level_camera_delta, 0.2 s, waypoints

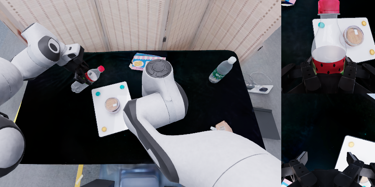R 44 669 219, 0 100 0, -86 0 -50, 85. L -277 708 391, 44 88 -17, 10 -23 -97, 56. Camera 859, -1 92 39, 100 1 0

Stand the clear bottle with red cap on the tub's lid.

R500500500500500500501 L515456471505508473460
